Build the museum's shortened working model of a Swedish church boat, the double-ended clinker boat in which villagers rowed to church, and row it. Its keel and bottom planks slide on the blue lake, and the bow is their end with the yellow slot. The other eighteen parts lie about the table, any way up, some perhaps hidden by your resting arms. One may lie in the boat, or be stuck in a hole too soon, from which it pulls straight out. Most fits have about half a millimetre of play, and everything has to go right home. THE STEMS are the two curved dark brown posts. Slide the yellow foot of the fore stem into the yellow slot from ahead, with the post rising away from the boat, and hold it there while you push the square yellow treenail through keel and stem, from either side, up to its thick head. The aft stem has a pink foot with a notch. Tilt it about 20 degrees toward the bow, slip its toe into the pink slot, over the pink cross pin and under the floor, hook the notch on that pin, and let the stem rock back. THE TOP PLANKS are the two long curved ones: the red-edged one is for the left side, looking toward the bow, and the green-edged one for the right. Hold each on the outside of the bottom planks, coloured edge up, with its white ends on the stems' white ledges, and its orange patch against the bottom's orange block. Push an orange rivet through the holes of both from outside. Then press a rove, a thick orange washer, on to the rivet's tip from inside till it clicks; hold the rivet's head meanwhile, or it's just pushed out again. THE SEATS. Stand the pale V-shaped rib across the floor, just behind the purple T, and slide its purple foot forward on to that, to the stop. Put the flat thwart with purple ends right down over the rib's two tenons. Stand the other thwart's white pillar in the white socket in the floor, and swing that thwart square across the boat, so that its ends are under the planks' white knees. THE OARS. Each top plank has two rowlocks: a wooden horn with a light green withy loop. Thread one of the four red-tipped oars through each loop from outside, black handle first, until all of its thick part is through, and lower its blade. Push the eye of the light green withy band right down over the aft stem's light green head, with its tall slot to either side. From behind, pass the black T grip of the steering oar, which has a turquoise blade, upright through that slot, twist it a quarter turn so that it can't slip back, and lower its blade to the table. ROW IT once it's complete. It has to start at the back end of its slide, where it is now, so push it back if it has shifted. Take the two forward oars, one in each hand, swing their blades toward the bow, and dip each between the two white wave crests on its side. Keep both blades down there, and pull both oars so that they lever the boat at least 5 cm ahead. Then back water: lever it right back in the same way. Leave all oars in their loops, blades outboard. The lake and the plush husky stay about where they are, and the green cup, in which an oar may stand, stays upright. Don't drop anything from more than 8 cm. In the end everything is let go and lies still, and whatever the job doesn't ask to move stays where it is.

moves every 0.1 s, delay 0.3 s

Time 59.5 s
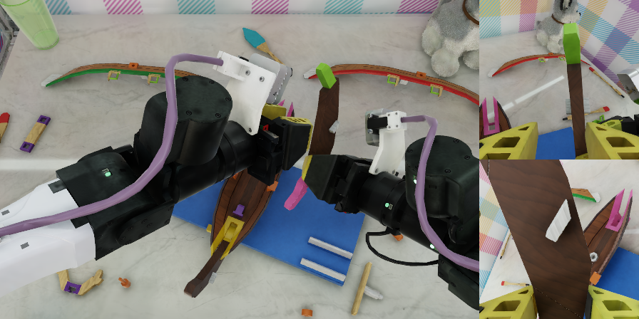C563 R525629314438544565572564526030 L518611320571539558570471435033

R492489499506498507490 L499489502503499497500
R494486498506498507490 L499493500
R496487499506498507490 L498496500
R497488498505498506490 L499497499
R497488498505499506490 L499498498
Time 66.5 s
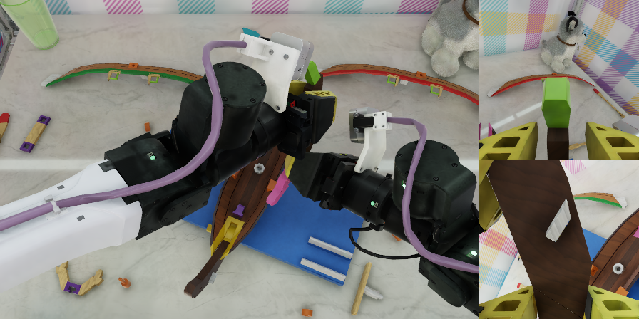C563 R519628316430533563563570534030 L525609329568532566573470439033

hold
hold
hold
L500501500500500500467
L500501500500500500467
L500501499500500500487
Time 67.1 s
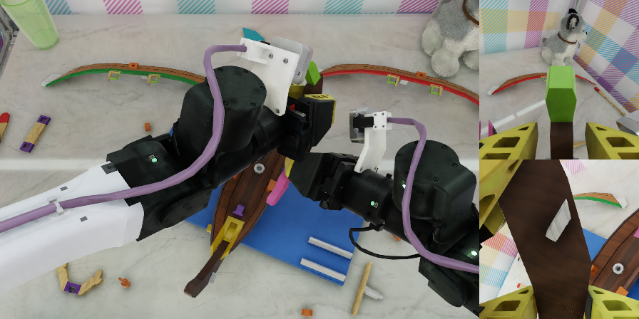C563 R519628316430533563563570534030 L525610329568532566573470439033

L499501500500500501489
L499501500500500501489
L499501500500500501489
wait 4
R500500500500500500514
R500500500500500500514
R500500500500500500512
hold
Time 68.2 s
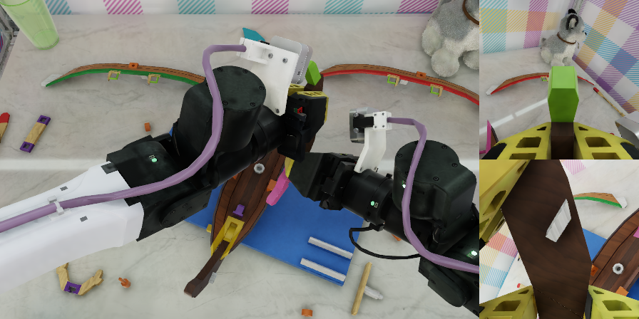C563 R519628316430533563563570534030 L525610329568532566573469439012

hold
hold
R505501496499500499500
R509502493498500499500
R510502492
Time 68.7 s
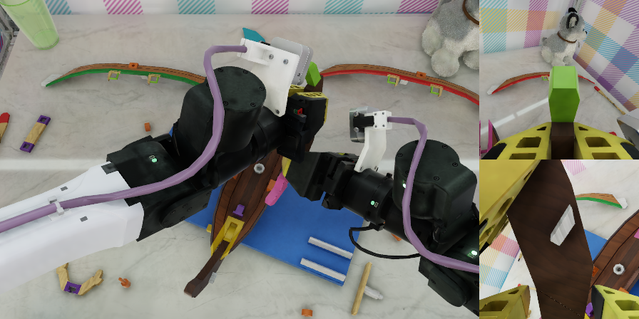C563 R519628316430533563563570534043 L525611329568532565573470439012

R511500491
R511502490
R512504490497499498500 L500498500
R511506492497499498500
R510504492498499499500
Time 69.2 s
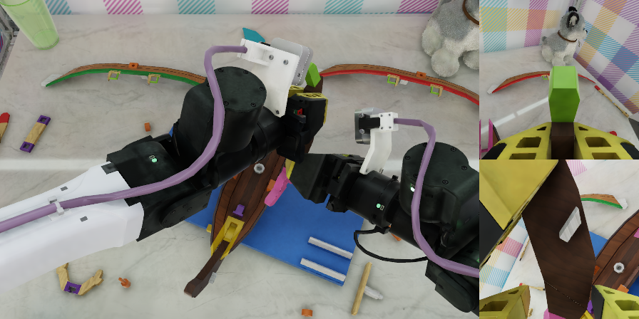C563 R520626315430532563563570535043 L525611329568533565573470439012

R510501491
R508501491
R506503492
R503507494
R502507494
